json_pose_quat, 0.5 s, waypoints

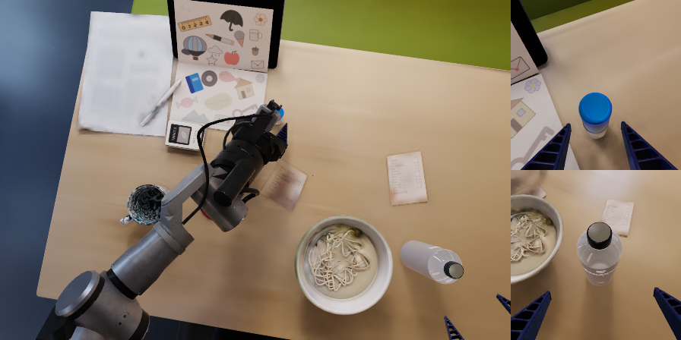R 269 -409 202, 60 38 -70, 53 -84 0, 103. L 584 7 39, 72 -33 -61, -40 -92 1, 53. Camera 407 16 904, 6 2 -100, 18 -98 -1
{"right": {"position": [0.269, -0.409, 0.202], "rotation": [0.106, -0.886, -0.258, -0.370], "gripper": 0.103}, "left": {"position": [0.584, 0.007, 0.039], "rotation": [0.097, 0.879, -0.181, 0.430], "gripper": 0.053}}

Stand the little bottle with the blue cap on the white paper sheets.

{"right": {"rotation": [0.106, -0.886, -0.257, -0.370]}, "left": {"position": [0.592, 0.004, 0.032], "rotation": [0.092, 0.879, -0.185, 0.429], "gripper": 0.000}}
